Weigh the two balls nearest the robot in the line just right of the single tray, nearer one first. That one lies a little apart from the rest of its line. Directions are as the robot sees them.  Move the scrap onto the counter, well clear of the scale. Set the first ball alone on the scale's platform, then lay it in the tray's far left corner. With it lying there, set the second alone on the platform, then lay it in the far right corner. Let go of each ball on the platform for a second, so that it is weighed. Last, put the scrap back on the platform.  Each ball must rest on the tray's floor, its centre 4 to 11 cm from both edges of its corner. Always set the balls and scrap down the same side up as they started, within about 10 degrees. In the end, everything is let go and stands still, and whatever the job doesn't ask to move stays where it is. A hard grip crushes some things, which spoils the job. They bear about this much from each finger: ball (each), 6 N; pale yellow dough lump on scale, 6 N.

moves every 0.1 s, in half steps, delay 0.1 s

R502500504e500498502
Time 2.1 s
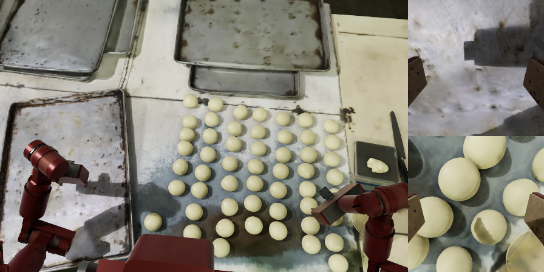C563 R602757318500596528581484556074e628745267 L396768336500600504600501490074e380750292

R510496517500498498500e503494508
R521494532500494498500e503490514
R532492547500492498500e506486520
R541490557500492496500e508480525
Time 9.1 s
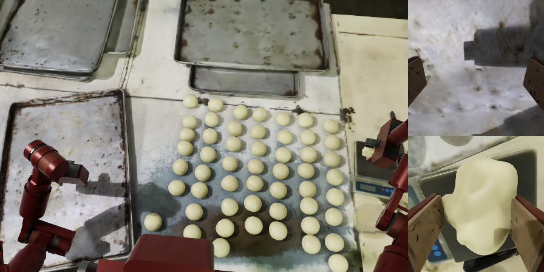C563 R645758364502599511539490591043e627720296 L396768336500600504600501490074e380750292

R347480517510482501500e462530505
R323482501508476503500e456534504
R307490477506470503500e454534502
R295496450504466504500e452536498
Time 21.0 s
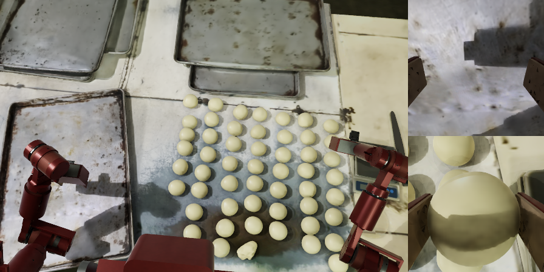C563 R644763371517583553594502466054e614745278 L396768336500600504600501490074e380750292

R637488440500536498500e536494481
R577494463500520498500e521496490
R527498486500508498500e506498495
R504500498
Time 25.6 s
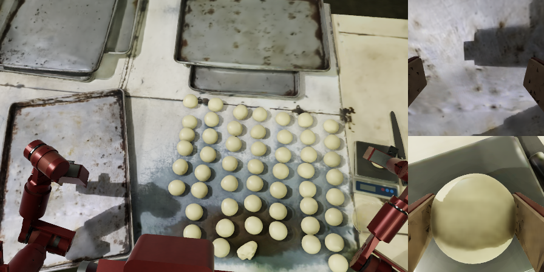C563 R663764362527583548586501450050e620745273 L396768336500600504600501490074e380750292

R500478500
R500494500
hold
hold
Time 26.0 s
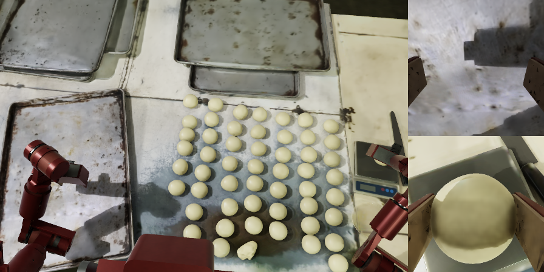C563 R663761362527583549586501450049e620744275 L396768336500600504600501490074e380750292

hold
R485502507500496500500e496500502
R444506529500486502500e485502509
R390510554500472504500e472504519
R336512571500458504500e458504524
R288510575502446504500e446506527
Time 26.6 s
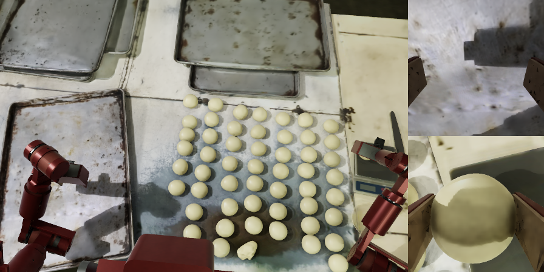C563 R641763372516584553595502468049e614745278 L396768336500600504600501490074e380750292

R243508569505438506500e434504530
R207504550505432506500e427502533
R185496521504426504500e421496533
R174492488504422504500e417492533
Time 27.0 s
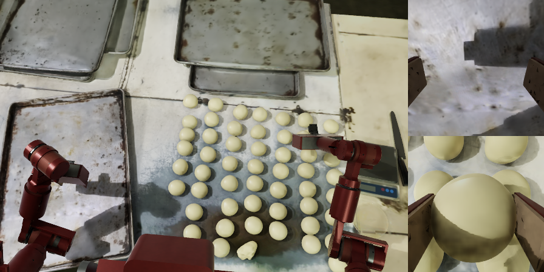C563 R579764383484582555598506519049e599745284 L396768336500600504600501490074e380750292

R176488450504420504500e416488529
R191488412504422500500e418486525
R217492384504424498500e420482521
R253496365504428498500e425482517
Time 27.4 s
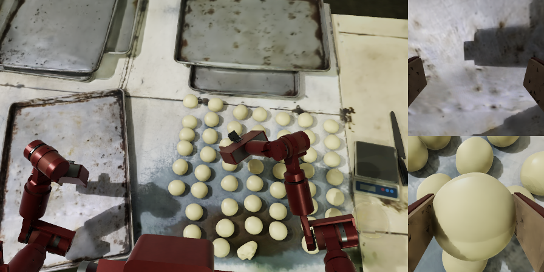C563 R511762365455581538569505572049e582742290 L396768336500600504600501490074e380750292

R292500353502434496500e431480512
R333508356501442494500e441480509
R372510369503450494500e450482506
R408510390501460494500e460486503
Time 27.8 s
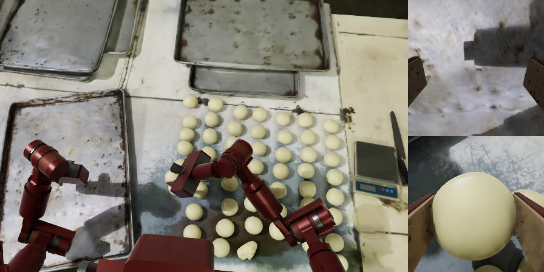C563 R474763334445582516531502595049e569739292 L396768336500600504600501490074e380750292

R439508419502472496500e470488503
R468506455502484498500e486494501
R489502485500494500500e494498501
hold
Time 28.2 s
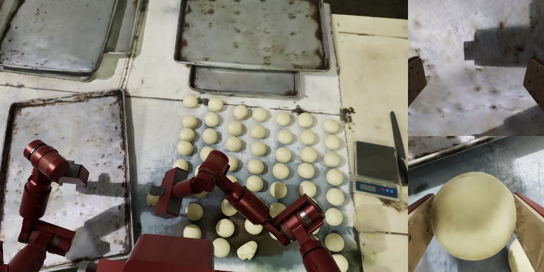C563 R466765323445583509518501598049e564737292 L396768336500600504600501490074e380750292

hold
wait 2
R500512500
R500524500
R500526500
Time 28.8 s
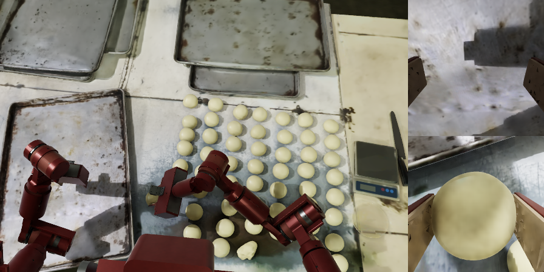C563 R465766323445583509517500598049e565737292 L396768336500600504600501490074e380750292

R500528498
R500524500
R500524500
R500526500
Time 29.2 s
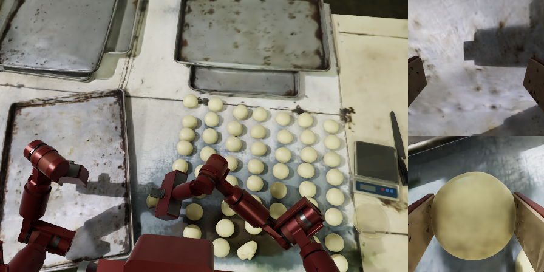C563 R465772323445583509517500598049e565740290 L396768336500600504600501490074e380750292

R502528500
R500528500
R500524500
R500516500
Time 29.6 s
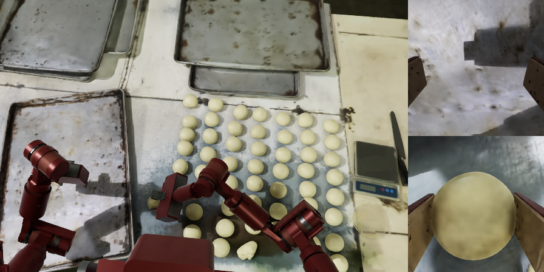C563 R465777323445583509517500598049e566742288 L396768336500600504600501490074e380750292

R500512500
R502506500500500500525
R502502500500500500525
R500502500500500500505
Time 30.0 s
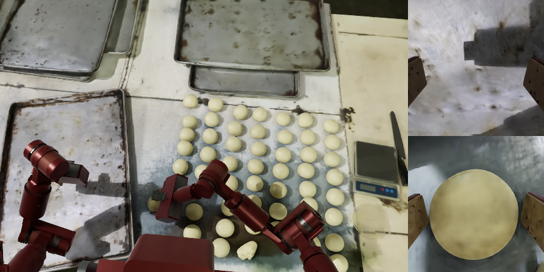C563 R465779323444583509518501598074e566742288 L396768336500600504600501490074e380750292

hold
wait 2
R500482500
R500464500
R500436500
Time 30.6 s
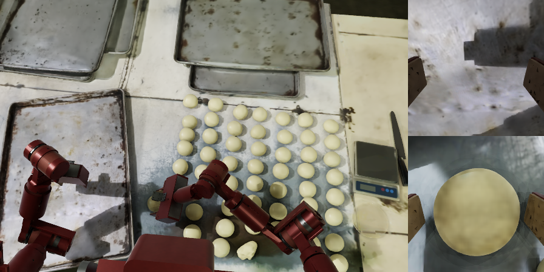C563 R465776323445583509517501598074e566741289 L396768336500600504600501490074e380750292

R500410500
R500444502
R500488502e490498499
Re491504493
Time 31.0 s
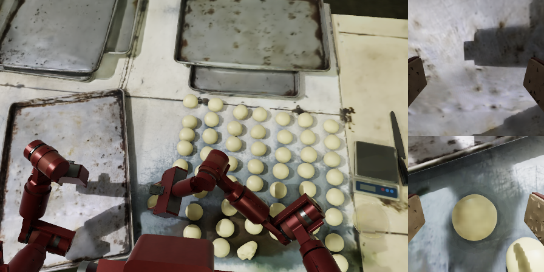C563 R465764324445583510517500598074e564737292 L396768336500600504600501490074e380750292

hold
hold
hold
R519500506498506496500e506502499
R566498522495524490500e526508502
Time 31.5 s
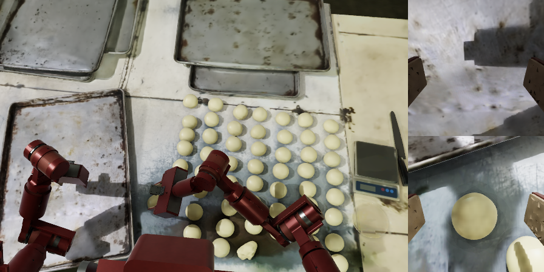C563 R469764325447584511522501598074e567738292 L396768336500600504600501490074e380750292

R624496539493544487500e550516500
R665494548492558483500e566520496
R679494545492566483500e568518494
R657492532495558486500e560514493
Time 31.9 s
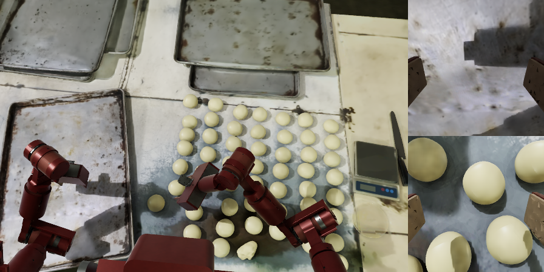C563 R499762333463590524558502581074e575740292 L396768336500600504600501490074e380750292

R602494517497538492500e538508495
R541498506500514496500e516504497
R508500501
hold
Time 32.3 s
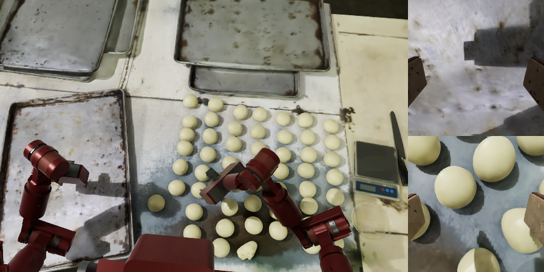C563 R512761335471591529571500571074e582742291 L396768336500600504600501490074e380750292

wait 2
L518500502502508500500e506500501
L569502508506530495500e527500506
L631502509509556493500e549500510
L681498498513574491500e567498514
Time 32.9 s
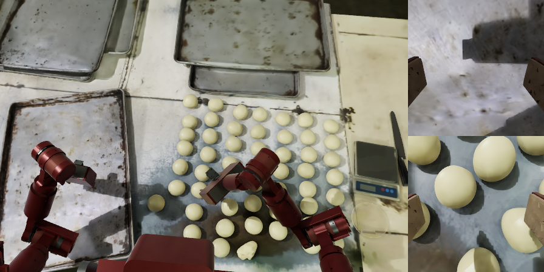C563 R512761335471591529571500571074e582742291 L411768337503600507595499468074e386750293

L707494478515584487500e579496511
L709488456515586487500e581494507
L690484441515578487500e575492506
L647482441513560489500e558492503
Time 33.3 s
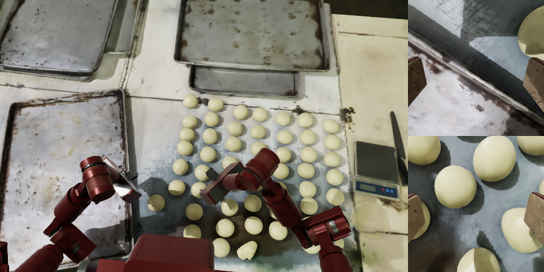C563 R512761335471591529571500571074e582742291 L455766329520597512556498417074e400749294

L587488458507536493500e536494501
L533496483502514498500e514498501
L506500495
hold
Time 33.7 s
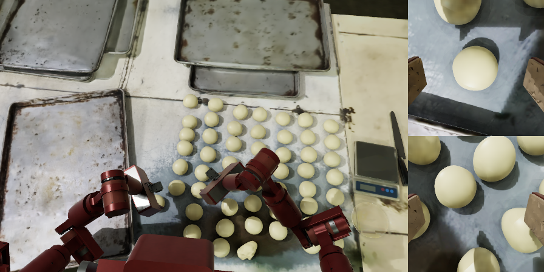C563 R512761335471591529571500571074e582742291 L466764324525596511542500409074e405748295

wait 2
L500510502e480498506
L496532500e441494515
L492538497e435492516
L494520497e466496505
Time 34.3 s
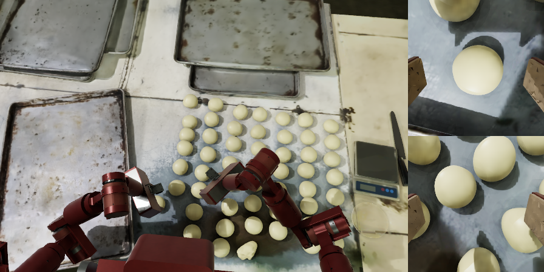C563 R512761335471591529571500571074e582742291 L465770323524596511542500409074e400747297

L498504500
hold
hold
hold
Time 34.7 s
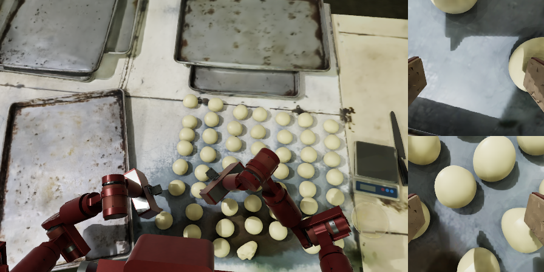C563 R512761335471591529571500571074e582742291 L465770323524596511542500409074e397747297

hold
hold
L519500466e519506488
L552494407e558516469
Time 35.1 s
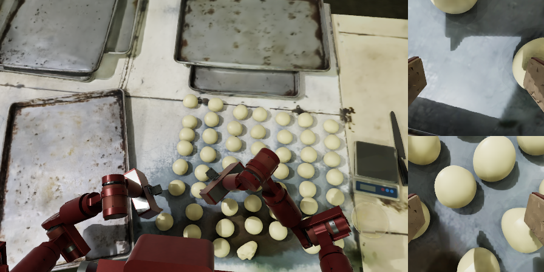C563 R512761335471591529571500571074e582742291 L467770321525596512543500410074e399747296

L553490399e565516464
L526494452e532508481
L505500492
hold
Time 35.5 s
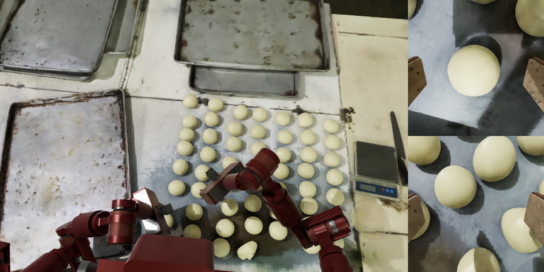C563 R512761335471591529571500571074e582742291 L475768307525596511542500409074e407749292

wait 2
L496512500
L494522499
L496520498
L498520500
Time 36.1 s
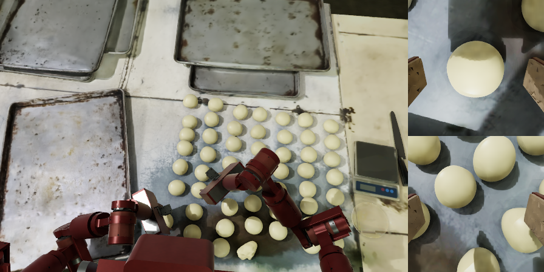C563 R512761335471591529571500571074e582742291 L474772308525596511542500409074e404751291

L498526500
L498528500
L500528498
L500522498e494512478
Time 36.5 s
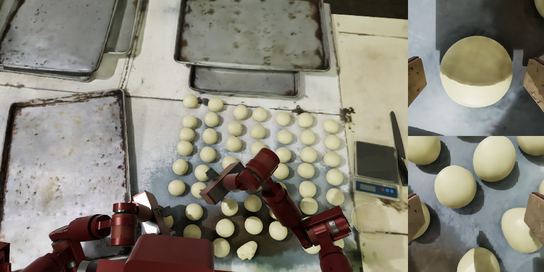C563 R512761335471591529571500571074e582742291 L474777307525596511542500409074e401752288

L500516500e500510480
L500512500
L500506500500500500495
L500502500500500500495
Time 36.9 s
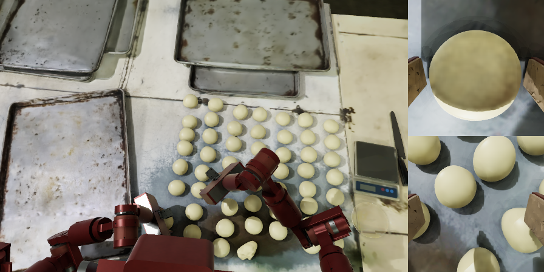C563 R512761335471591529571500571074e582742291 L474780307525596511542500409071e401753286

L500500500500500500494
L500500500500500500494
L500500500500500500494
L500500500500500500494
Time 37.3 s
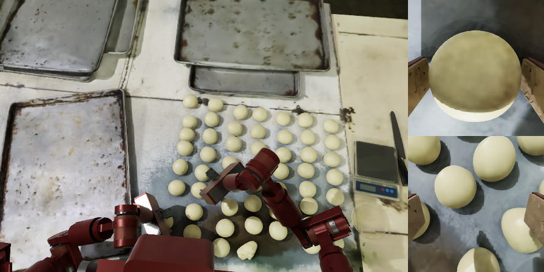C563 R512761335471591529571500571074e582742291 L474780307525596511542500409063e401753286

L500500500500500500494
L500500500500500500494
L500500500500500500494
L500500500500500500494
